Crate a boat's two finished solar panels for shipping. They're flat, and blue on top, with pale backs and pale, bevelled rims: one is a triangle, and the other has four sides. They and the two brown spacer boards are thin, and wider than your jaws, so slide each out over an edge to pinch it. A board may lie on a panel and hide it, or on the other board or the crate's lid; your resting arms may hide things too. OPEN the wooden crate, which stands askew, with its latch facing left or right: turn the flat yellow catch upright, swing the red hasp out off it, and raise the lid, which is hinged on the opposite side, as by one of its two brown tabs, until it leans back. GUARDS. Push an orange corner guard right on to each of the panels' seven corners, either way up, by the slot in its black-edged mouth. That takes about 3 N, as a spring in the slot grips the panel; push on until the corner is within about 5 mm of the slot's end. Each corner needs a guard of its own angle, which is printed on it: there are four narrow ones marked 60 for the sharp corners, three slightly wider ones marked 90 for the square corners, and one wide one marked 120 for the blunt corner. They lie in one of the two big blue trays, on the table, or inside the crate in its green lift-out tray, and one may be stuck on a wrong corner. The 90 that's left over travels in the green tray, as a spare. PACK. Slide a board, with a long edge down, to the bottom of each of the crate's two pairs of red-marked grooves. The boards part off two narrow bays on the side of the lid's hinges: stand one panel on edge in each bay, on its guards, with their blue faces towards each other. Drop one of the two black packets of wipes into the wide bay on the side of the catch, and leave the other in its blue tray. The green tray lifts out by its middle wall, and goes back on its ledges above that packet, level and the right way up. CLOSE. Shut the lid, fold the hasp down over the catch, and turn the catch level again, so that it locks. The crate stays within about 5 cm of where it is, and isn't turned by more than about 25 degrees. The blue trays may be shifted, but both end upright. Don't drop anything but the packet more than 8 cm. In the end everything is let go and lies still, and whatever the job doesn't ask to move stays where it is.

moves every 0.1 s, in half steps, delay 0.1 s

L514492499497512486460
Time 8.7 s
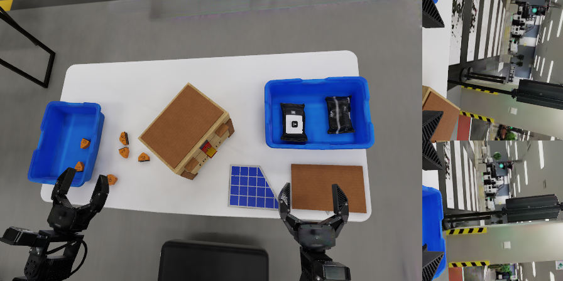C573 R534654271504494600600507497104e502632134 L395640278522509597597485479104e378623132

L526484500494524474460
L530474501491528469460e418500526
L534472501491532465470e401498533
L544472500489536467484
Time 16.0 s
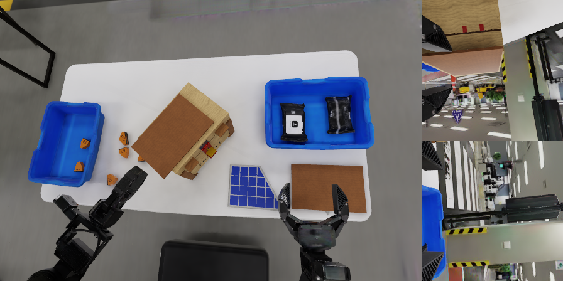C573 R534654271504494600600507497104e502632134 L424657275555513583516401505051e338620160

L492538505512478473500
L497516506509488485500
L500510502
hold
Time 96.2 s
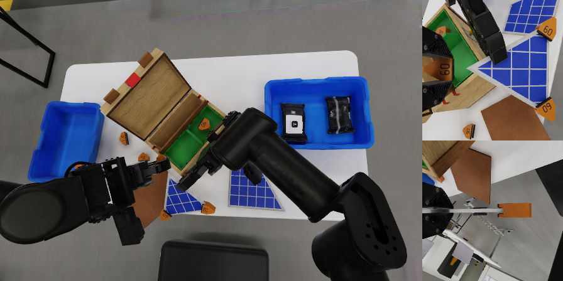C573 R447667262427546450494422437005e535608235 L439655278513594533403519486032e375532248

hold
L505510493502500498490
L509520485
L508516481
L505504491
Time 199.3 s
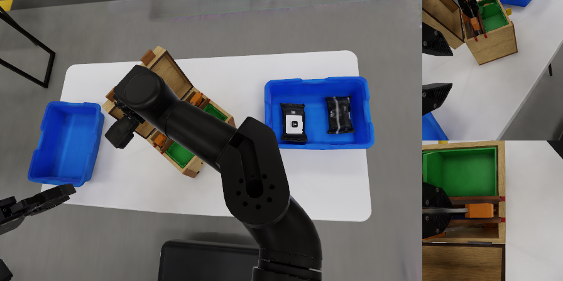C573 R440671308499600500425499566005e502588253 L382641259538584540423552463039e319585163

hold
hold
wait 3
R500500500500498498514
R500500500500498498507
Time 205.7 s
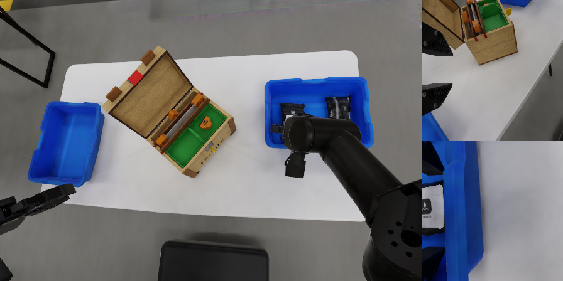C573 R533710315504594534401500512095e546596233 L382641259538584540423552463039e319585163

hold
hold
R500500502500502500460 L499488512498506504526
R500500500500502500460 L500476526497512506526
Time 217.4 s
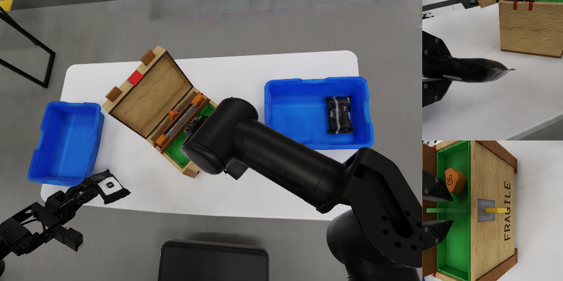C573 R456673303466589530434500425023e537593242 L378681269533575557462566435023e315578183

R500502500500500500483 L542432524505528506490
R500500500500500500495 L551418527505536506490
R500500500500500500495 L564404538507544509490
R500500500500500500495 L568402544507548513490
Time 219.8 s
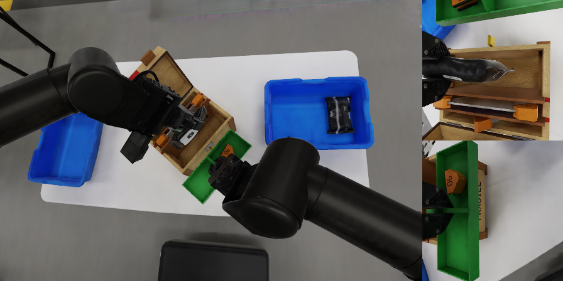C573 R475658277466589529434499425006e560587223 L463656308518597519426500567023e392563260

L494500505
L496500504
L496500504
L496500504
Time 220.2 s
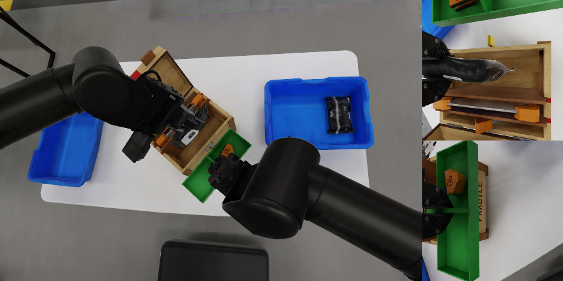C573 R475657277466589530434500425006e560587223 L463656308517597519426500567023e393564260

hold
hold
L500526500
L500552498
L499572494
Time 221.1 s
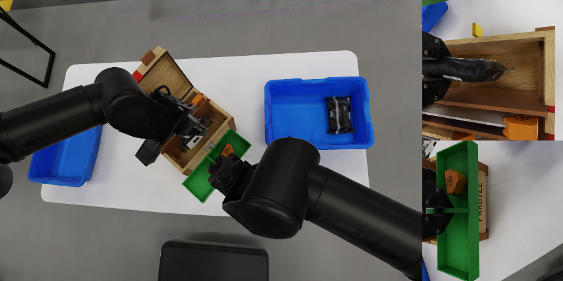C573 R475657277466589530434500425006e560587223 L462673309517597520426499567023e395573261

L502510498
Le496508500
Le496508500
hold
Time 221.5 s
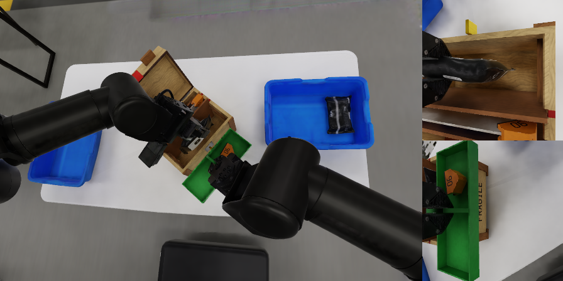C573 R475657277466589530434500425006e560587223 L462676308517597519426499567023e396576261

hold
hold
hold
hold
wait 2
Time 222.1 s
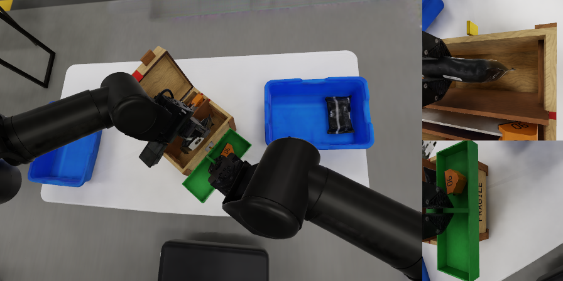C573 R475657277466589530434500425006e560587223 L463676308517597519426500567023e396576261

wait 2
R492502475496506500495 L498502500500500500516
R483506449492512501495 L498502500500500500516
R474514416488518503495 L500500500500500500514
R472518394488522503495 L502500500500500500506
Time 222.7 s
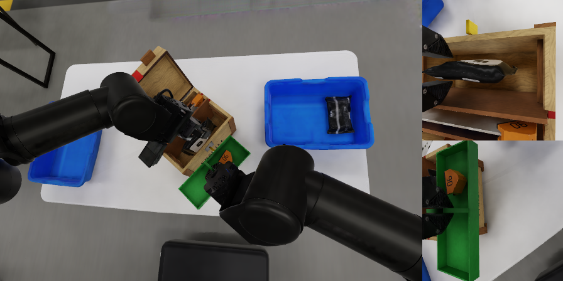C573 R473657271467590530429497430006e561588221 L462676308517597519426500567035e395576261

R492522394497528506495
R515520404505534510495 Le496514498
R526514479513520507495 L500476498e490502501
R519504554516502502495e508508477 L500452498
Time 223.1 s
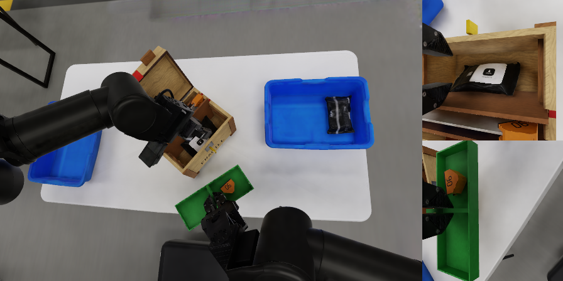C573 R473661255470587538416495446006e566591210 L462675308516597520426499567038e394577261

R506496604514496499495e483518528 L481430490499492492500
R484494608506490497495 L462424479499486484500
R468490611502484498495 L437430472496478478500
R462488614502482496495 L430434464496474474500
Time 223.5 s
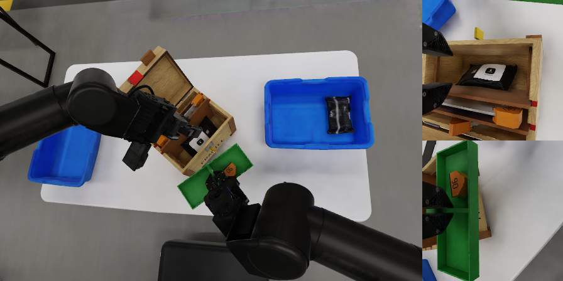C573 R472661272468585542419499441006e563593215 L456663306522595520421505561038e379573260

R456488607497482494495 L416442460494470474500
R451490597495482494495 L412448456491468473500
R456492585495486494495e423496574 L408458456489466471500
R461494574493488495495e426490563 L402464459489462473500
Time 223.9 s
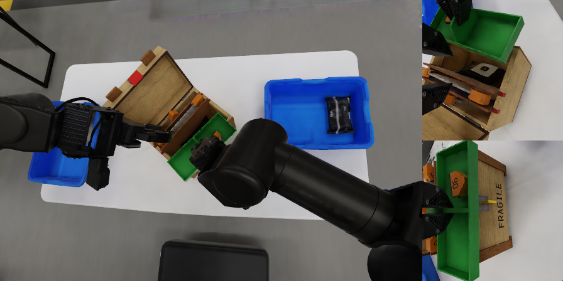C573 R463660292466587536428501430006e549593233 L439651298535591522412525540038e349573248

R465494557494490499495 L400474459489460473500e385500390
R476492544498492498495 L398478457487460473500e400498379
R490500519 L393486456488458475500
R494498505 L392492458488454475500
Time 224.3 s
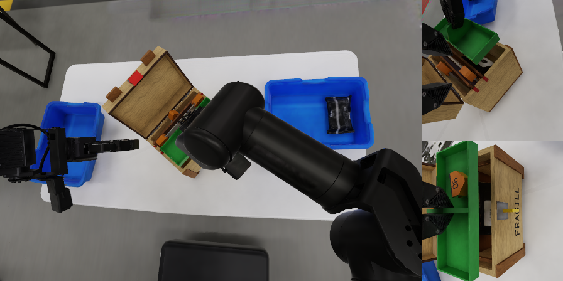C573 R457659303465589531433500425006e538591241 L418646290546584527411545510038e326574225

L391502452486452475500
Re500484504 L391506452486452477500
Re501482506 L393512448486452479500
R502500504 L393514448488450479500
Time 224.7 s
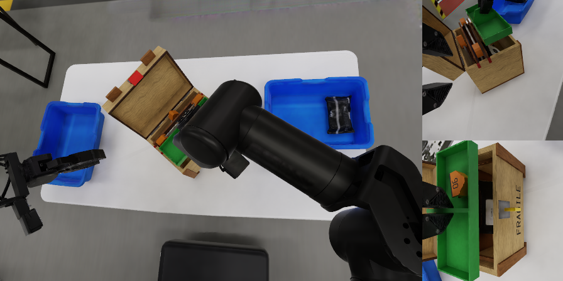C573 R457659303465589530434500425006e538590242 L396646281550578537424560476038e316574195

L396518441490448483500
L396520437491448485500
L412518436493452489500
L418516437495454494500e543502377
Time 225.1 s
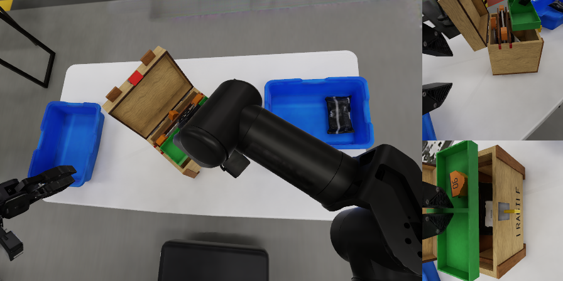C573 R457659303466589530434500425006e538589242 L374649270543575550447566447038e318573166

L443512445498466496500e541504404
L454506462500476498500
L476502480500488502500
L491502493
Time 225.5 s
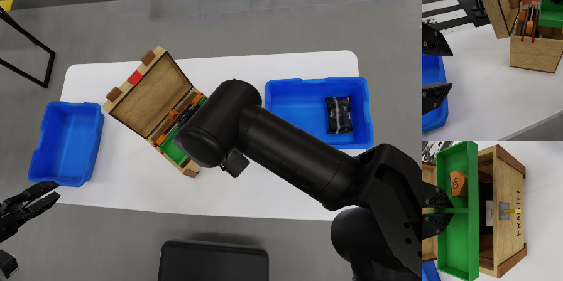C573 R457659303466589530434500425006e538589242 L363651261533574558464567436038e325573148

hold
L498502496
L498502496
hold
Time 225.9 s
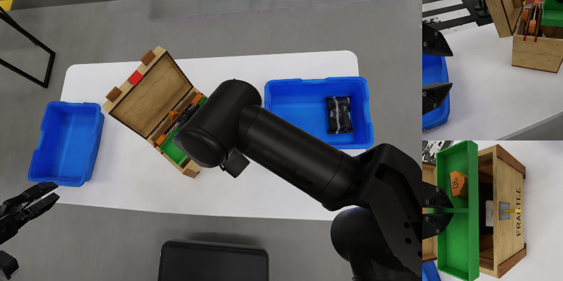C573 R457659303466589530434500425006e538589242 L363651261532574559464567435038e325573147

hold
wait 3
R500518500502500502495
R500536500505500506495
R499548490
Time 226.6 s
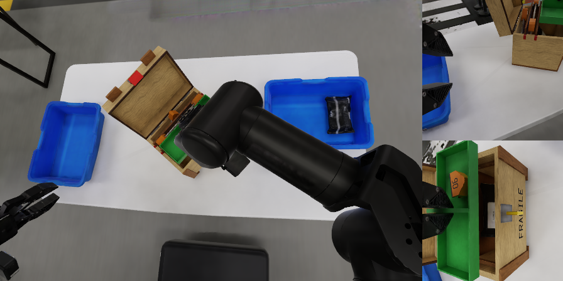C573 R457660304464588532433501425006e538589242 L362651260532575558463567435038e325572147

R499546490
R495538494
R496536496
R496536496
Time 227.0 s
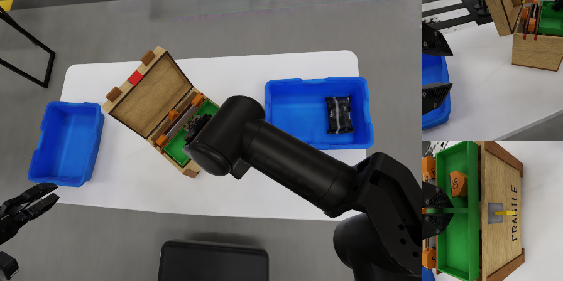C573 R457668304463587533434500425007e539593240 L362651260532575558463567435038e325572147

R497542494
R501532494498500498493
R503518494498500498492
R504512496500500498491
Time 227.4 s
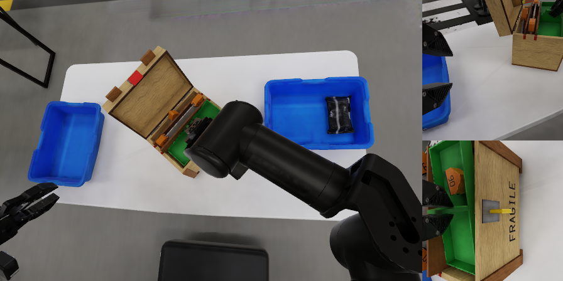C573 R456672304463587533434500425010e538595240 L362651260532575558463567435038e325572147

R504512496500500498491
R504510496
R504510496
R504510496
R504510496
R504510496
R504510496
R504508496
R504508496
R504508496
R504508496
R504490496
R504472496
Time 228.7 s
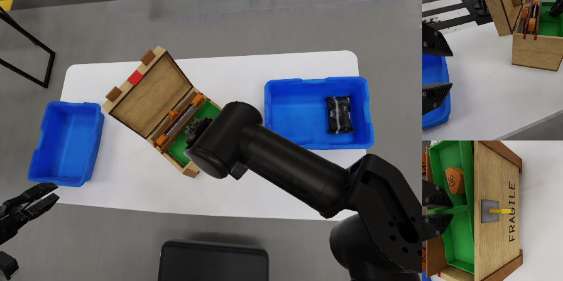C573 R456672304463587533434500425010e538595240 L362651260532575558463567435038e325572147

R504458498
R500452502
R499468506502500500495
R498484504502500500495
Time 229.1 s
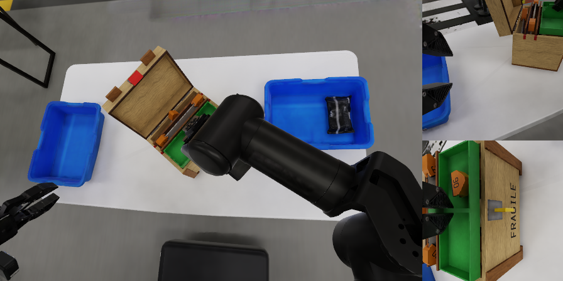C573 R457666303464588532434500425006e539593240 L362651260532575558463567435038e325572147

R498494500500500500495
R498494500
R496494502
R496494502
R498496502
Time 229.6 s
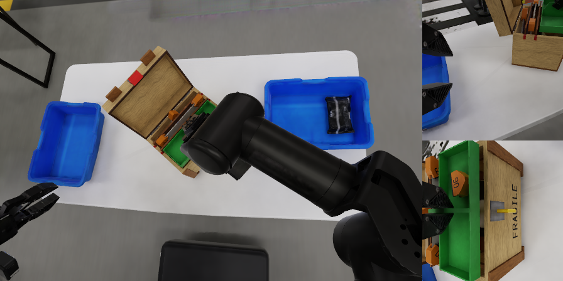C573 R457665303464588532434500425006e539592240 L362651260532575558463567435038e325572147

R498496500
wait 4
R498508500
R496516498
R496524496
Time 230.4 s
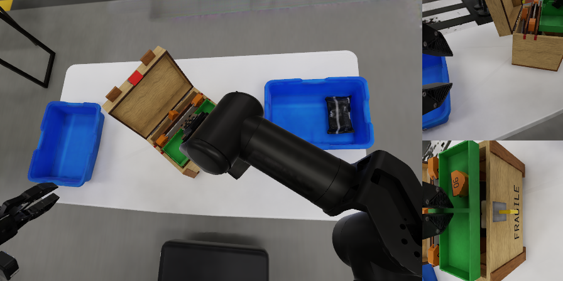C573 R456665304464587533434501425006e539592241 L362651260532575558463567435038e325572147

R499530494
R502530496
R501528494
R501530494
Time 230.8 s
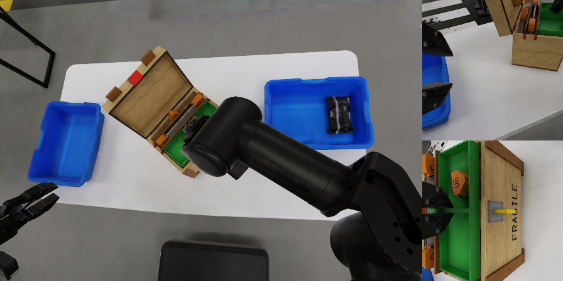C573 R456669304464587533434501425006e538594240 L362651260532575558463567435038e325572147

R502532496
R502522496
R499512494
R500506496
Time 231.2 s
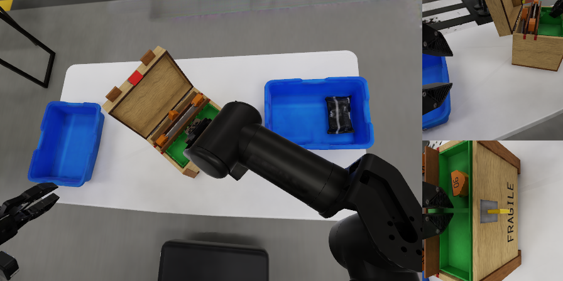C573 R456673304464587533434501425006e538595240 L362651260532575558463567435038e325572147

R500506496
R500506496
R500506496
R502506496
R502506496
R502506496
R502504498
R502504498
R502504498
R502504498
R502504498
R502504498
R502504498
R502502498
R502502498
R502504498
R502504498500500500521
R502502498500500500521
R500498500500500500517
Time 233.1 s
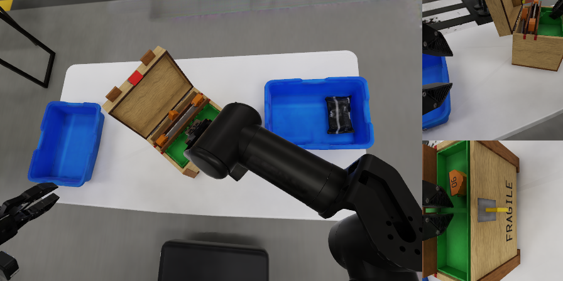C573 R456674303464588532434500425014e538596240 L362651260532575558463567435038e325572147

R499490508502500502506
R497490506
R499492506
R498494504
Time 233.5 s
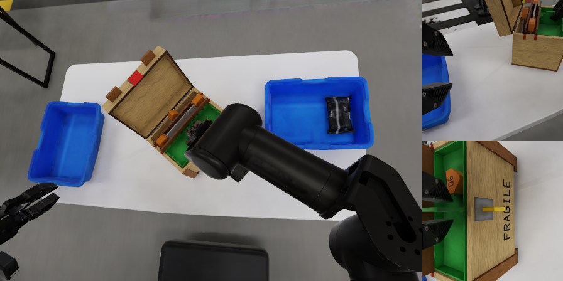C573 R456674303464588532434500425025e538596239 L362651260532575558463567435038e325572147

R500496504
hold
hold
R509476491
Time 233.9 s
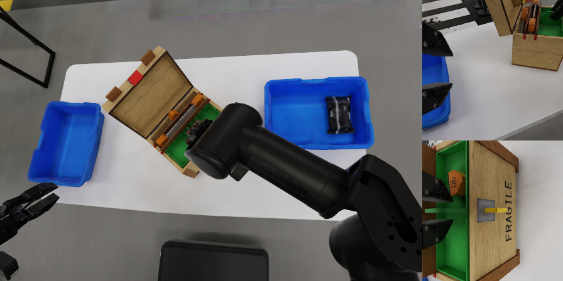C573 R456674303464587532434500425025e539595239 L362651260532575558463567435038e325572147

R518452480
R516428460497500514500
R508420439491498531500
R497420426484500542500
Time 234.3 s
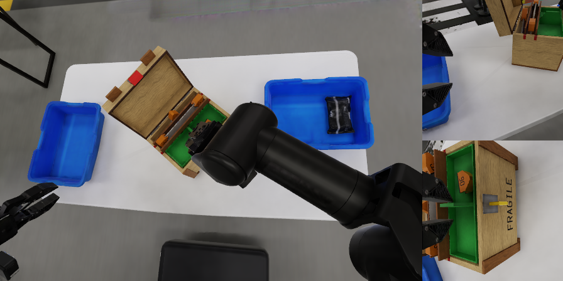C573 R459662297457585530434493425025e546593235 L362651260532575558463567435038e325572147

R486422419478502548500
R481424427472506549500
R480428436468510545500
R473432450464512542500
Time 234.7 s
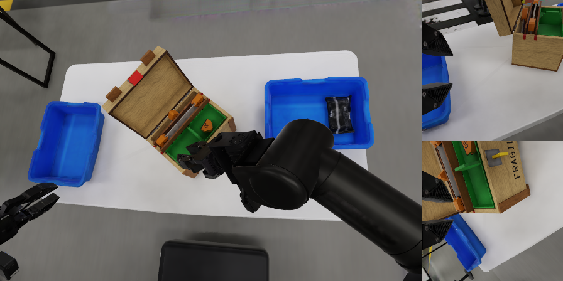C573 R455645281430569518441457432025e559591222 L362651260532575558463567435038e325572147

R472438458461512538500e510516477
R472444475459514536500e501522486
R472450483457516534500
R471456495455518530500
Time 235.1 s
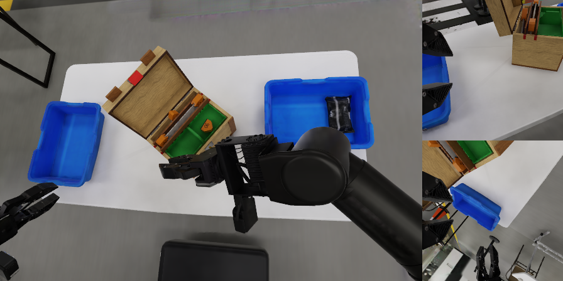C573 R448630272413549507453424454025e562593218 L362651260532575558463567435038e325572147

R470460497454516528500
R468468503452516527500
R469474507452514527500
R471478513452514525500
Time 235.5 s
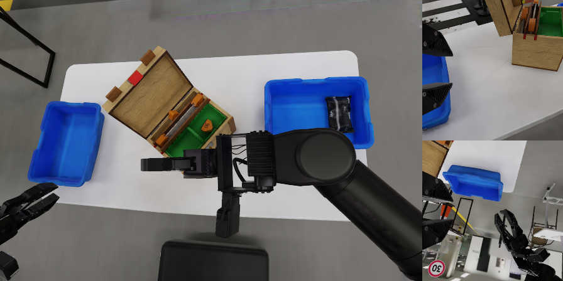C573 R441619272405530505469406488025e560596218 L362651260532575558463567435038e325572147

R471482517450516525500
R472486523450516525500e484536498
R472490525450516523500e482538498
R475488534450518525500
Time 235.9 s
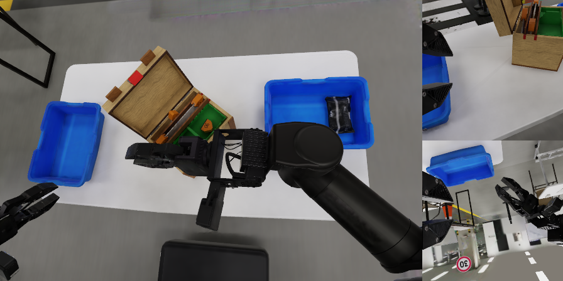C573 R435614277401514508489404526025e557601218 L362651260532575558463567435038e325572147

R477490536452516525500
R479498538452516523500
R484504544450518523500
R486508547452518525500
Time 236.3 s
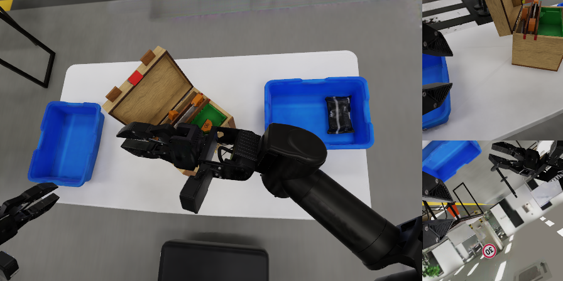C573 R432610287402500520511420558025e554607218 L362651260532575558463567435038e325572147

R487510549452518525500
R493516559452520525500
R500518560454522524500e473540490
R506524568456524526500e471542489
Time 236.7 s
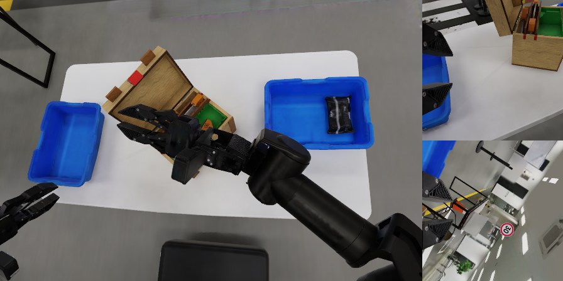C573 R430611299407492535534448579025e550612218 L362651260532575558463567435038e325572147

R511524569456526528500
R517532573456528524500
R521534570460528524500
R519530556470524519500
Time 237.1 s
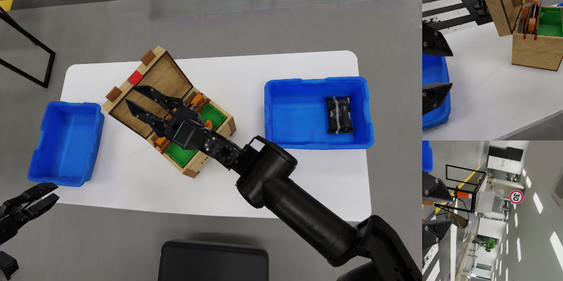C573 R433616314418489556557483580025e545619217 L362651260532575558463567435038e325572147

R516528545475518514500
R508514523487510509500
R501506506e489512493
R498504500
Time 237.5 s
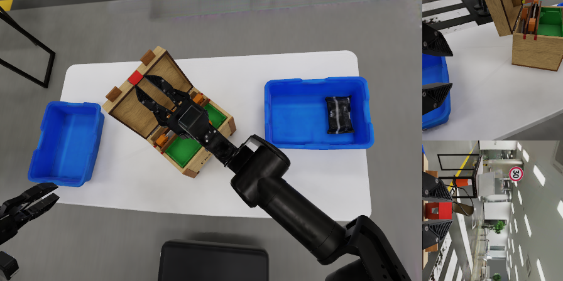C573 R436619322425491566566499575025e542622217 L362651260532575558463567435038e325572147

hold
R498502498
R498504498
R498504498
hold
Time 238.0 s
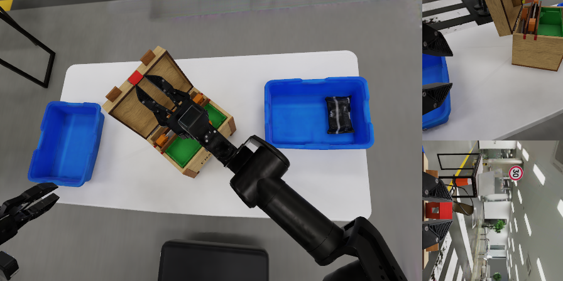C573 R436620322426491566567500575025e541623216 L362651260532575558463567435038e325572147

hold
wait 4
R480500518500500500525
R459500536500500500525
R454494543500500500518
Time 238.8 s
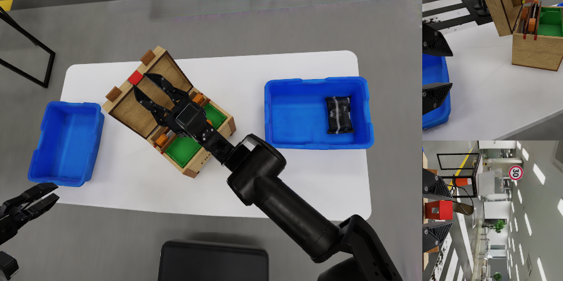C573 R433620324426491566567500575038e538624218 L362651260532575558463567435038e325572147

R458496540500500498506
R476498524
R493498507
hold
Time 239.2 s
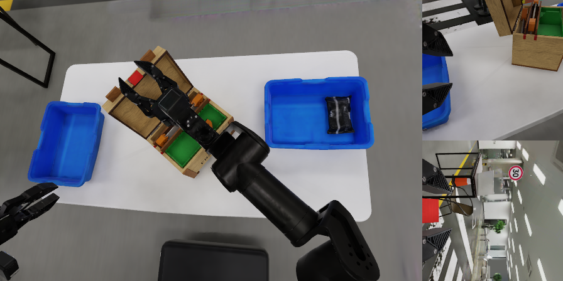C573 R427619330426491566566500575049e531624224 L362651260532575558463567435038e325572147

hold
hold
R500500500500500500479
R500500502500500500479
R500500502500500500484
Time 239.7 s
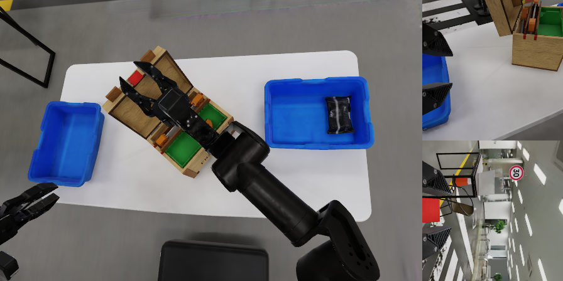C573 R426619330426491566566500575039e531624224 L362651260532575558463567435038e325572147

R500500500500500500494
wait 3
R500500500500500500507
hold
R521498484498500496500
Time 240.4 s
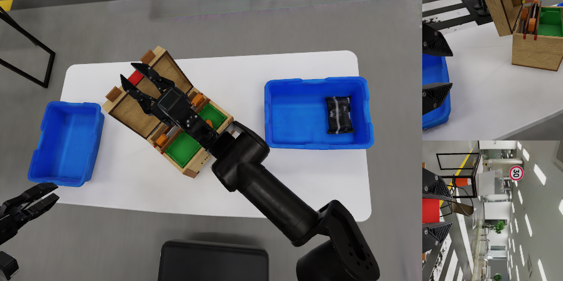C573 R426619330425491566566500575032e532623223 L362651260532575558463567435038e325572147

R541496466493500493500
R561500446491500489500
R572502435489500487500
R576512433489500487500
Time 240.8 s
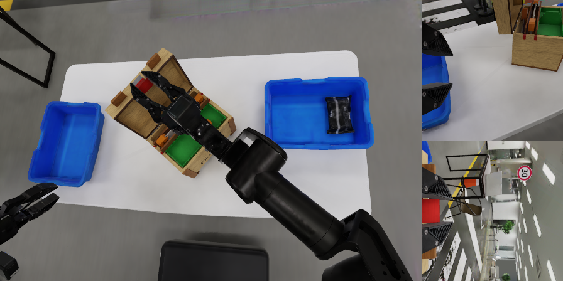C573 R436620322425500566566500575032e543619218 L362651260532575558463567435038e325572147

R574520433489500487500
R574538435489500485500
R572544437489500485500
R567554442487500485500e548464437
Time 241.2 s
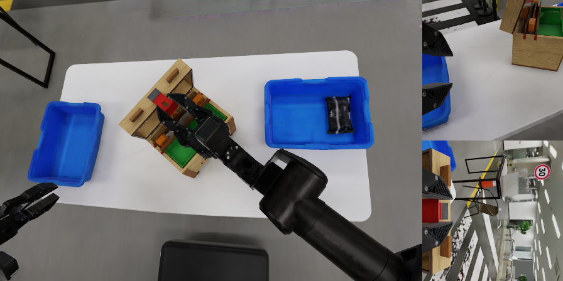C573 R451625308425512566566500575032e559611206 L362651260532575558463567435038e325572147

R565560444487500485500e541466440
R561572446489500487500
R556578451489500487500
R550588455487502487500
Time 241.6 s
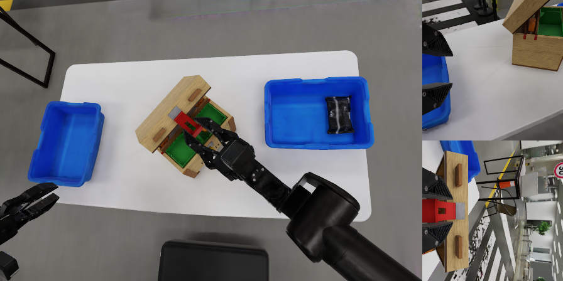C573 R464637297427525564566500575032e567603195 L362651260532575558463567435038e325572147

R544590460489500487500
R537592466489500487500
R530588473489500489500
R520574480491500491500
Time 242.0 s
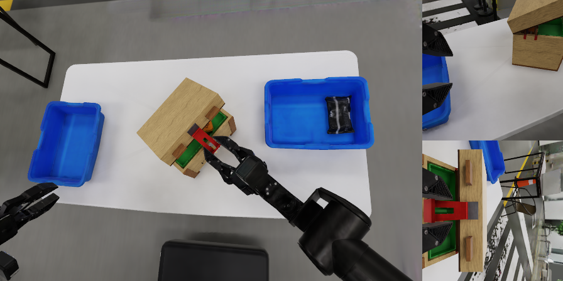C573 R472655290430536562566500575032e569601190 L362651260532575558463567435038e325572147

R515566485493500493500
R507562489493500495500
R505562493493500495500
R500558496493500495500
